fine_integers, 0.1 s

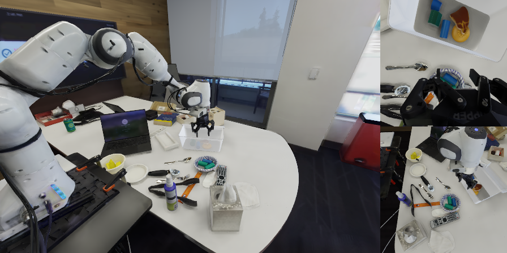R 687 -255 167, 10 2 -99, 61 -79 5, 69. Camera -55 -627 654, 75 47 -46, 52 -85 -2
68659,-25457,16669,29491,10183,1573,6937

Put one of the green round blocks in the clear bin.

63694,-28590,17308,28235,12199,1494,7001
